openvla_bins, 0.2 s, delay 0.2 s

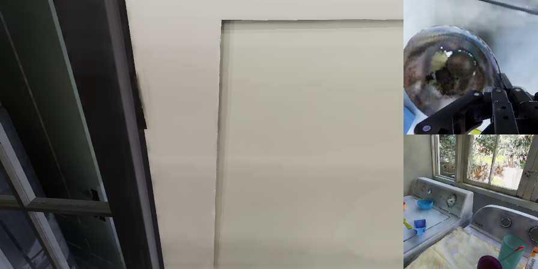R 777 101 1794, 4 97 25, -13 -24 96, 3. Camera 1011, 0 -88 -48

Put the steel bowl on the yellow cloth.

127 125 94 128 132 131 1
